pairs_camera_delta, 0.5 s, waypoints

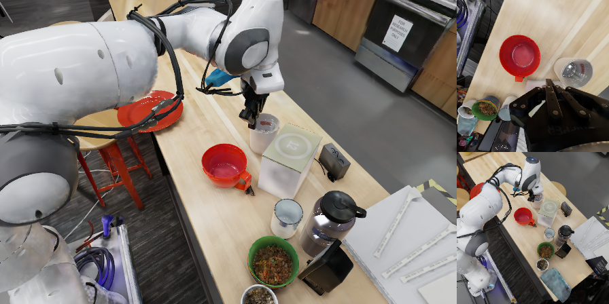R 68 -77 754, 0 66 75, 50 -65 57, 1. Camera 697, 0 -66 -75

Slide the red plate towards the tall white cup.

position x=-142 y=-45 z=+58 rotation rx=-0.5 ry=-3.8 rz=-4.3 grip=+38
